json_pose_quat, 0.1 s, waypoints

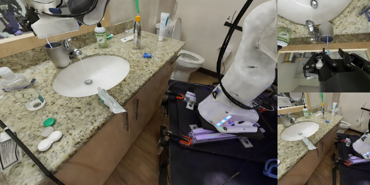R 781 -98 182, 64 -37 -67, 51 86 2, 58. Camera 301 339 355, 9 -70 -71, -98 -17 5
{"arm": {"position": [0.781, -0.098, 0.182], "rotation": [0.391, 0.248, 0.881, -0.099], "gripper": 0.058}}

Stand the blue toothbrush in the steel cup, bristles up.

{"arm": {"position": [0.736, -0.082, 0.220], "rotation": [0.382, 0.252, 0.883, -0.109], "gripper": 0.084}}
